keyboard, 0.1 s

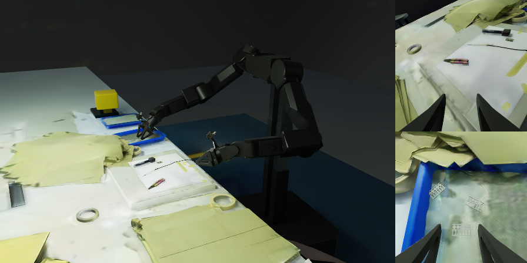R -336 780 2044, -57 70 -42, -59 0 81, 49. L 9 670 1459, -89 42 18, 29 20 94, 40. Camera 819, 0 34 94, 100 0 0

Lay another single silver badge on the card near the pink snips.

R> a1 f3 w1
